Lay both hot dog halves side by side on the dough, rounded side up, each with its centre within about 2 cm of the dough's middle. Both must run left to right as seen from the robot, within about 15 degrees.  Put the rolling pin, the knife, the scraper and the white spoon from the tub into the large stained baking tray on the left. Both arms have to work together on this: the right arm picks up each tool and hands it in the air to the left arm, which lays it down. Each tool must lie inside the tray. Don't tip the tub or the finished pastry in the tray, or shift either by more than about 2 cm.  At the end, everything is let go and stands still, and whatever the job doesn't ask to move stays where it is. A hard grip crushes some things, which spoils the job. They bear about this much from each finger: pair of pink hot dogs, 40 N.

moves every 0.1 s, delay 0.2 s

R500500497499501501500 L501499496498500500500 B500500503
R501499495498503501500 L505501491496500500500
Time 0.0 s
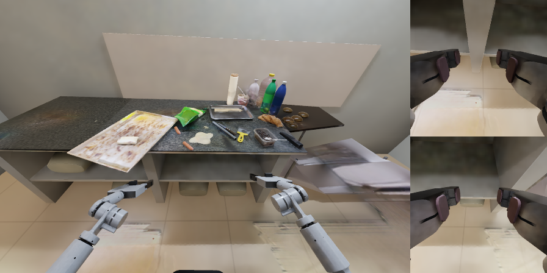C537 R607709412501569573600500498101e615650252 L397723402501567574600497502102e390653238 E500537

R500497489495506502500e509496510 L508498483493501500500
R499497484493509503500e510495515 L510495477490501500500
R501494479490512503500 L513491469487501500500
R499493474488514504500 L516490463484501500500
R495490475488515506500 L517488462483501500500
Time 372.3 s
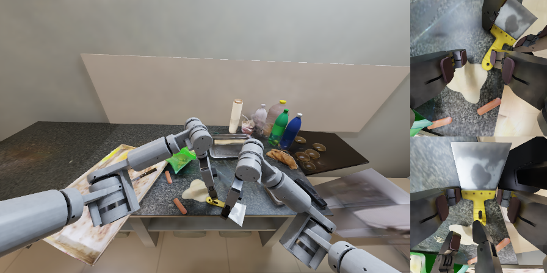C537 R535693342494600505455502411101e595630297 L517684360524597503510500401067e425601315 E500537

hold
hold
L499500500500500500505
L499500500
L500500501
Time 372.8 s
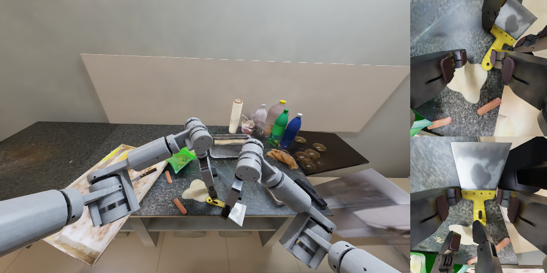C537 R535693342494600505455502411101e595630297 L517684360524597503510500401070e425601315 E500537

L500500500500500500505
L500500500
hold
hold
hold
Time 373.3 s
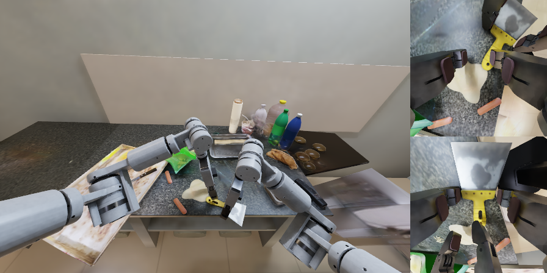C537 R535693342494600505455502411101e595630297 L517684360524597503510500401071e425601315 E500537

L500501500500500500505
hold
hold
L500500500500500500506
hold
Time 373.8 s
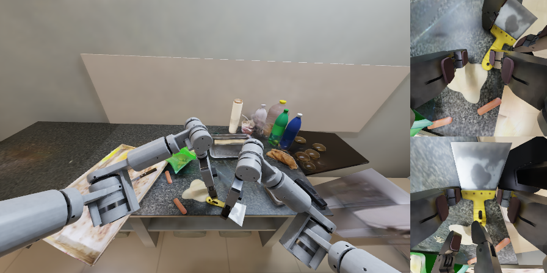C537 R535693342494600505455502411101e595630297 L517684360524597503510500401072e425601315 E500537

hold
hold
hold
hold
hold
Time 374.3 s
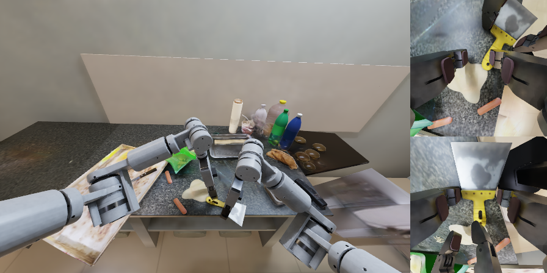C537 R535693342494600505455502411101e595630297 L517684360524597503510500401072e425601315 E500537

hold
L500500500500500500506
hold
hold
hold
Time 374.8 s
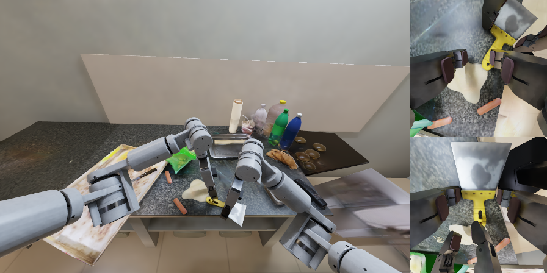C537 R535693342494600505455502411101e595630297 L517684360524597503510500401069e425601315 E500537

hold
hold
hold
hold
hold
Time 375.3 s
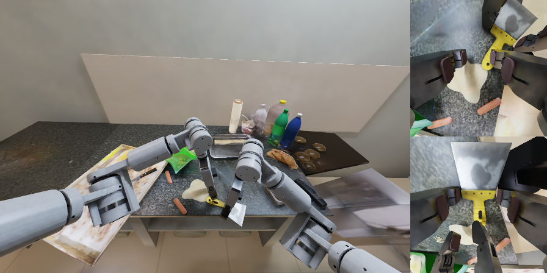C537 R535693342494600505455502411101e595630297 L517684360524597503510500401066e425601315 E500537

hold
hold
L500500500500500500506
hold
hold
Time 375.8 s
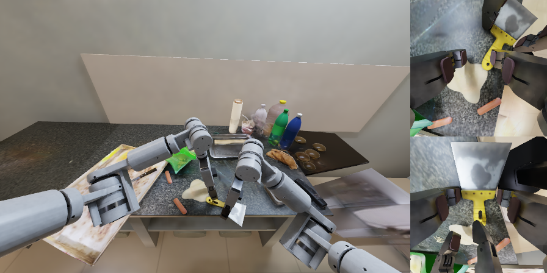C537 R535693342494600505455502411101e595630297 L517684360524597503510500401069e425601315 E500537

L500501500500500500505
hold
hold
hold
hold
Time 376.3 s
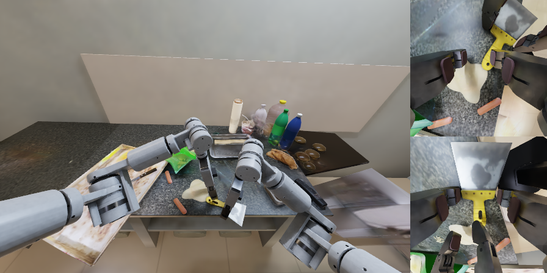C537 R535693342494600505455502411101e595630297 L517684360524597503510500401071e425601315 E500537

hold
hold
hold
L500500500500500500505
hold
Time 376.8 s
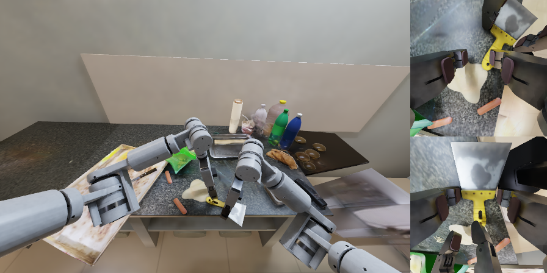C537 R535693342494600505455502411101e595630297 L517684360524597503510500401072e425601315 E500537

hold
L500500500500500500505
hold
hold
hold
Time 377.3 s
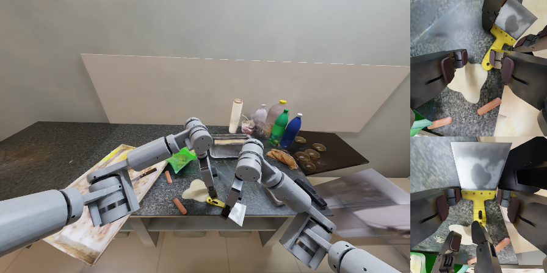C537 R535693342494600505455502411101e595630297 L517684360524597503510500401071e425601315 E500537

hold
R500500500500500500476 L500500500500500500505
R501501500500500500476
hold
R500500500500500500510 L500500500500500500505
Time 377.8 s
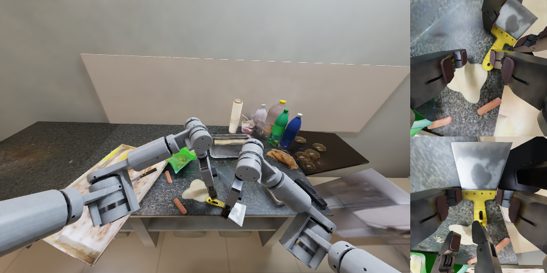C537 R535693342494600505455502411077e595630297 L517684360524597503510500401066e425601315 E500537

hold
hold
hold
hold
L500501500500500500505
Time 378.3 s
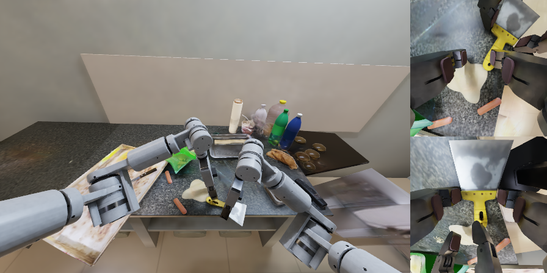C537 R535693342494600505455502411079e595630297 L517684360524597503510500401065e425601315 E500537

hold
hold
L500500500500500500506
hold
hold
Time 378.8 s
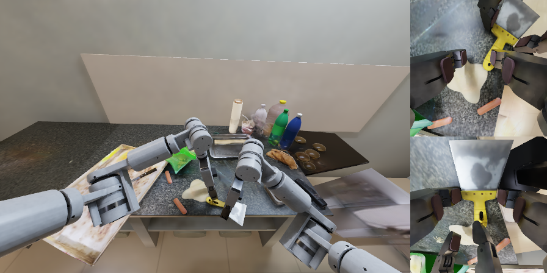C537 R535693342494600505455502411079e595630297 L517684360524597503510500401067e425601315 E500537

hold
hold
hold
hold
hold
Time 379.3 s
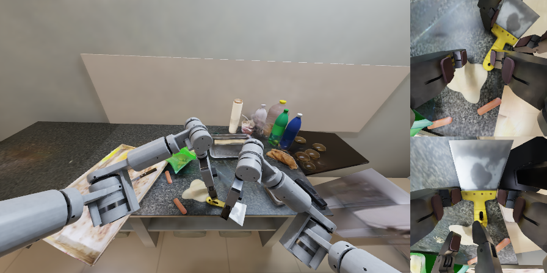C537 R535693342494600505455502411079e595630297 L517684360524597503510500401071e425601315 E500537

L500500500500500500505
hold
hold
L500501500500500500506
hold
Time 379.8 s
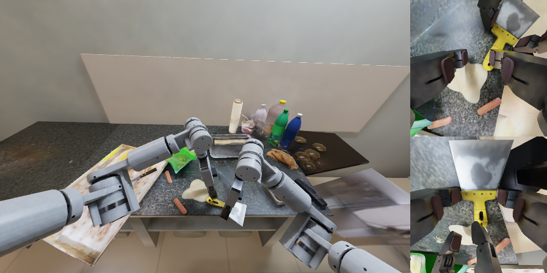C537 R535693342494600505455502411079e595630297 L517684360524597503510500401072e425601315 E500537

hold
hold
hold
hold
hold
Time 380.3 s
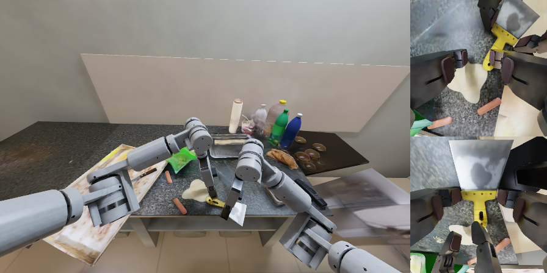C537 R535693342494600505455502411079e595630297 L517684360524597503510500401071e425601315 E500537

hold
L500500500500500500506
hold
hold
hold
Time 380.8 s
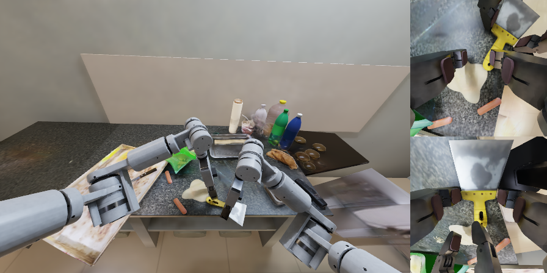C537 R535693342494600505455502411079e595630297 L517684360524597503510500401068e425601315 E500537

hold
hold
hold
hold
L500500500500500500506
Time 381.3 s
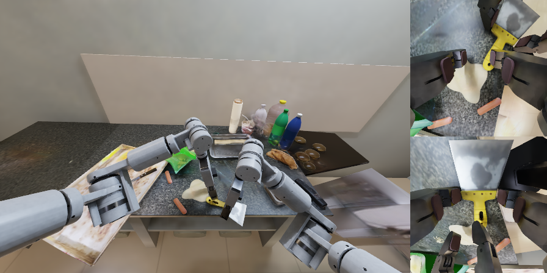C537 R535693342494600505455502411079e595630297 L517684360524597503510500401066e425601315 E500537

hold
hold
hold
hold
hold
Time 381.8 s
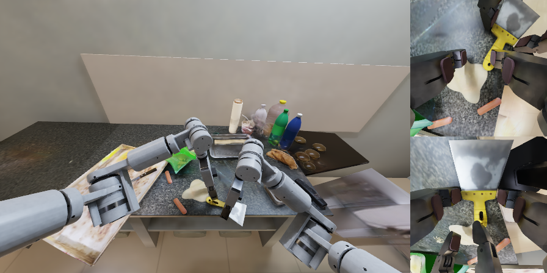C537 R535693342494600505455502411079e595630297 L517684360524597503510500401067e425601315 E500537

hold
hold
L500500500500500500505
hold
hold
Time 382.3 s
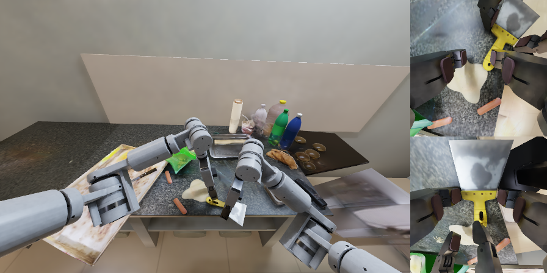C537 R535693342494600505455502411079e595630297 L517684360524597503510500401069e425601315 E500537

L500500500500500500506
hold
hold
hold
hold
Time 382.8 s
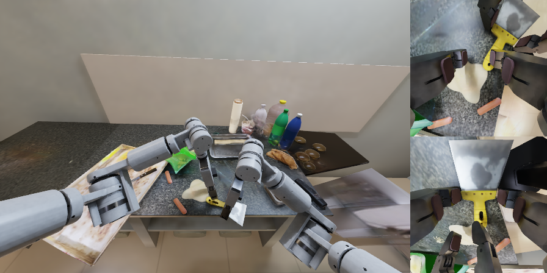C537 R535693342494600505455502411079e595630297 L517684360524597503510500401071e425601315 E500537

hold
hold
hold
L500501500500500500505
hold
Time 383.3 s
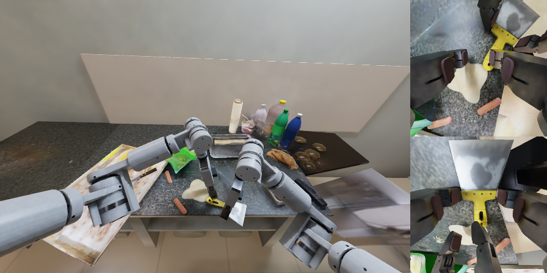C537 R535693342494600505455502411079e595630297 L517684360524597503510500401072e425601315 E500537

hold
L500500500500500500506
hold
hold
hold
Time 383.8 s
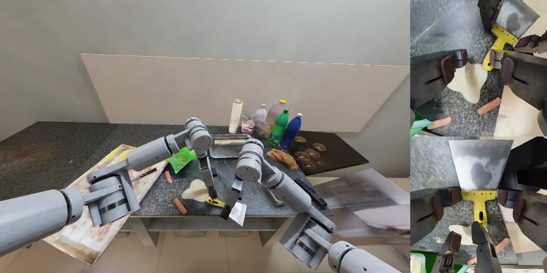C537 R535693342494600505455502411079e595630297 L517684360524597503510500401069e425601315 E500537

hold
hold
hold
hold
L500500500500500500505
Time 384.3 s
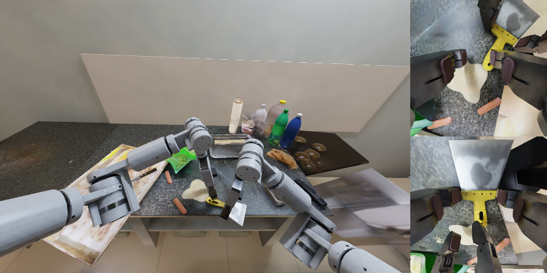C537 R535693342494600505455502411079e595630297 L517684360524597503510500401067e425601315 E500537

hold
hold
L500500500500500500505
hold
hold
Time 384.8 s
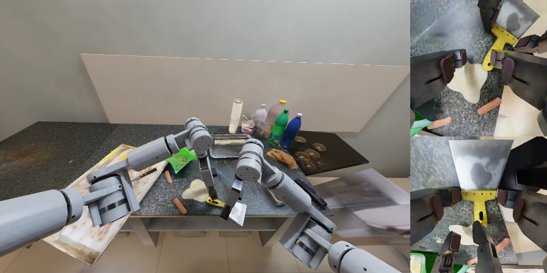C537 R535693342494600505455502411079e595630297 L517684360524597503510500401067e425601315 E500537

hold
hold
hold
hold
hold
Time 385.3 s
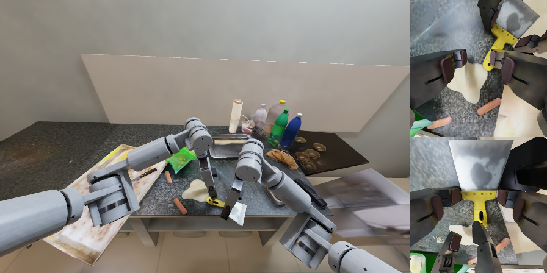C537 R535693342494600505455502411079e595630297 L517684360524597503510500401070e425601315 E500537

L500501500500500500506
hold
hold
L500500500500500500506
hold
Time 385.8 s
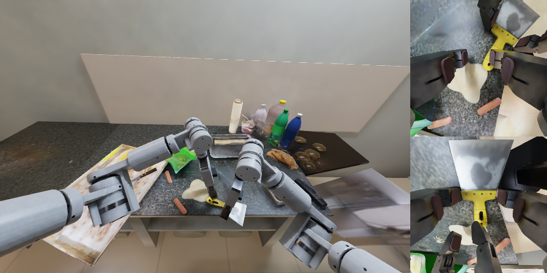C537 R535693342494600505455502411079e595630297 L517684360524597503510500401071e425601315 E500537

hold
hold
hold
hold
hold
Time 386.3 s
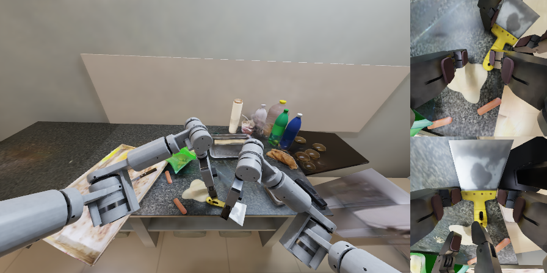C537 R535693342494600505455502411079e595630297 L517684360524597503510500401072e425601315 E500537

hold
L500500500500500500505
hold
hold
L500500500500500500505
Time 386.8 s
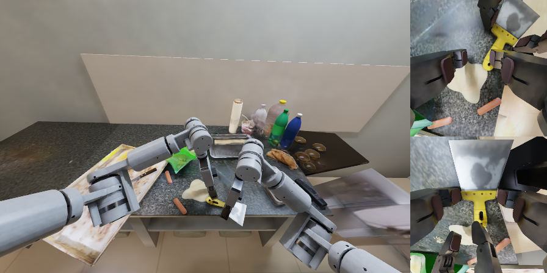C537 R535693342494600505455502411079e595630297 L517684360524597503510500401067e425601315 E500537

hold
hold
hold
hold
hold
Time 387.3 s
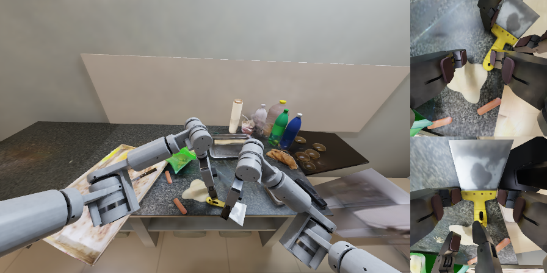C537 R535693342494600505455502411079e595630297 L517684360524597503510500401066e425601315 E500537

hold
hold
L500501500500500500505
hold
hold
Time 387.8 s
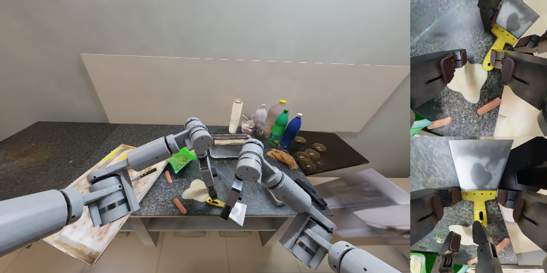C537 R535693342494600505455502411079e595630297 L517684360524597503510500401070e425601315 E500537

L500500500500500500506
hold
hold
R500497502 L499499501500500500496
R499494504 L497498501500501500493
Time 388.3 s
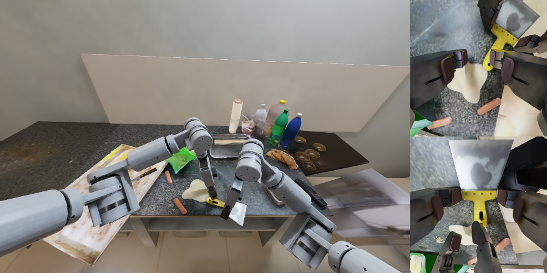C537 R535693342494600505455502411079e595629298 L517684360524597503510500401072e425601315 E500537

R498493507500499500500 L494495501500503500508
R498493509500498500500 L492492501500504500500
R497494512500494500500e503486513 L491490502500505500500
R496496515500491500500e505484514 L491491503500505500500
R498497517500491500500 L493493502500503500500
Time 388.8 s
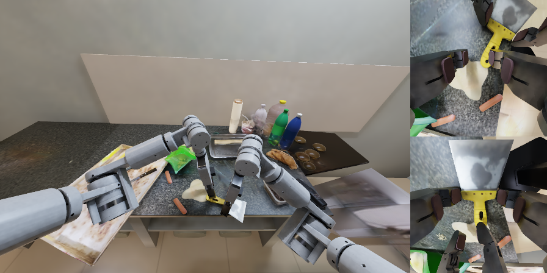C537 R534690346493600504460501409079e595626301 L514681360524597501504500400066e423600316 E500537

R497498517500491500500 L496495501501502500500
R497498517500490500500 L498498501
R497498516499490500500
R497498516499491500500
R497498517500491501500
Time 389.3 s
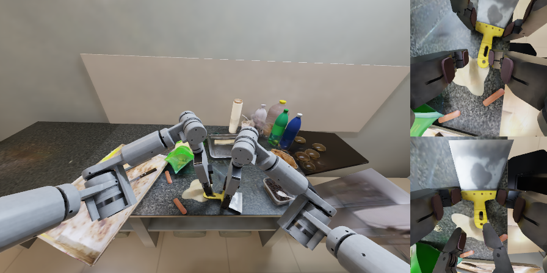C537 R533689354493600502477501403079e596619306 L512679360524597501501501400063e421599317 E500537

R497498514500492501500
R498499512500493500500
R499499507500496500500
R500499502e495501499
Re495503498
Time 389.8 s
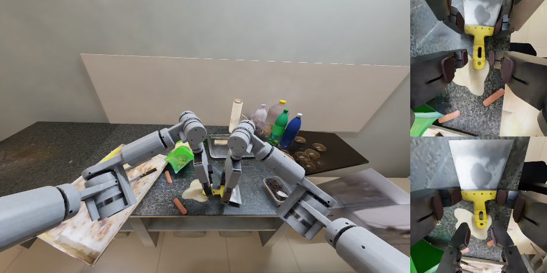C537 R531688361492600501491500400079e595614310 L512679360524597501501501400060e421599317 E500537

hold
hold
L500501500500500500505
hold
hold
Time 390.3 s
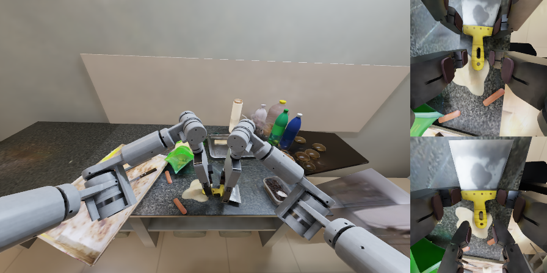C537 R531688361491600501491501400079e594614310 L512679360524597501501501400064e421599317 E500537

L500500500499500500506
hold
hold
L500500500500500500506
hold
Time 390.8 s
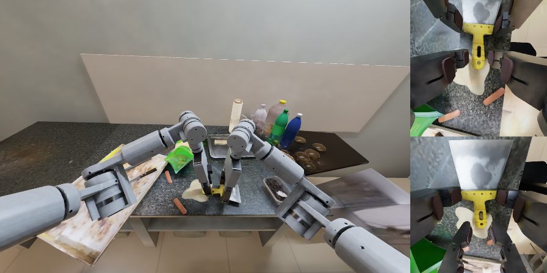C537 R531688361491600501491501400079e594614310 L511679361524597500501500400066e421598317 E500537

hold
L500500500500500500505
hold
hold
hold
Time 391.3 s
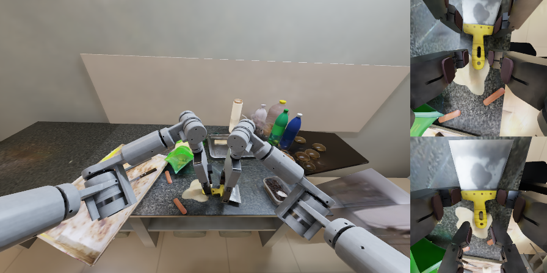C537 R531688361491600501491500400079e594614310 L511679361524597501501500400064e421598317 E500537

hold
hold
hold
hold
L500500500500500500505
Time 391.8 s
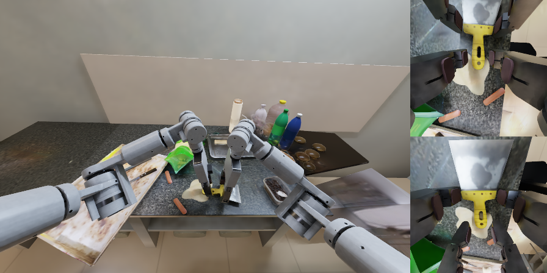C537 R531688361491600501491500400079e594614310 L511679361524597501501500400060e421598317 E500537

hold
hold
L500501500500500500505
hold
hold
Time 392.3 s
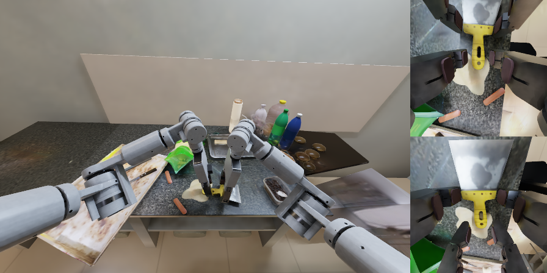C537 R531688361491600501491500400079e594614310 L511679361524597501501500400064e421598317 E500537

L500500500500500500506
hold
hold
L500500500500500500506
hold
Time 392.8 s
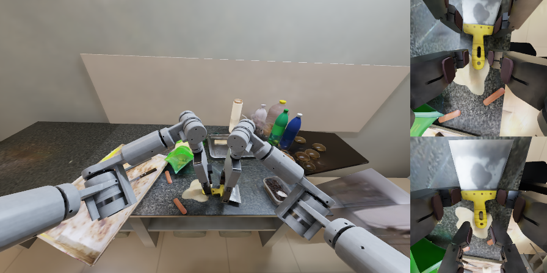C537 R531688361491600501491500400079e594614310 L511679361524597500501500400066e421598317 E500537

hold
L500501500500500500505
hold
hold
hold
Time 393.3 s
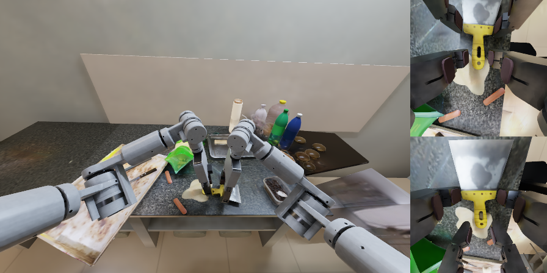C537 R531688361491600501491500400079e594614310 L511679361524597500501500400065e421598317 E500537

hold
L500500500500500500505
hold
hold
L500500500500500500506
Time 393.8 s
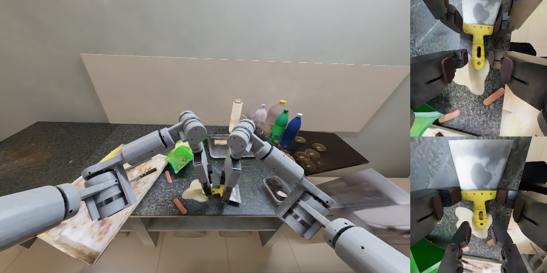C537 R531688361491600501491500400079e594614310 L511679361524597500501500400059e421598317 E500537

hold
hold
L500500500500500500506
hold
hold
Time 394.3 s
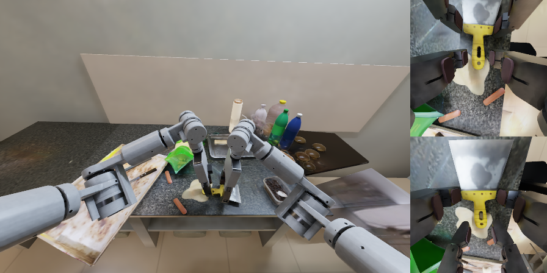C537 R531688361491600501491500400079e594614310 L511679361524597500501500400061e421598317 E500537

L500501500500500500505
hold
hold
hold
hold
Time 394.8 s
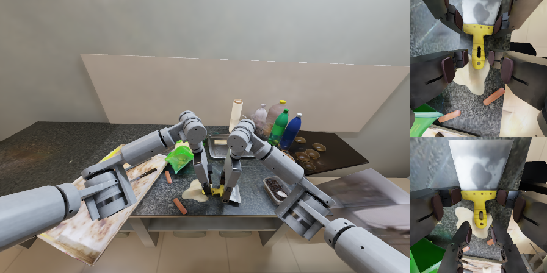C537 R531688361491600501491500400079e594614310 L511679361524597500501500400065e421598317 E500537

hold
hold
hold
L500500500500500500505
hold
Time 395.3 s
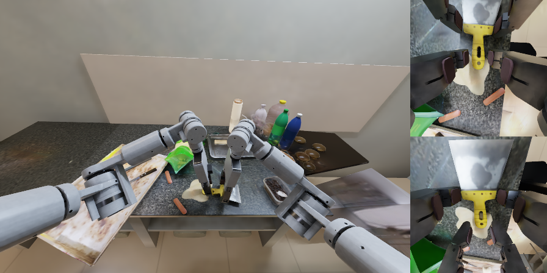C537 R531688361491600501491500400079e594614310 L511679361524597500501500400065e421598317 E500537

hold
L500500500500500500505
hold
hold
L500500500500500500507
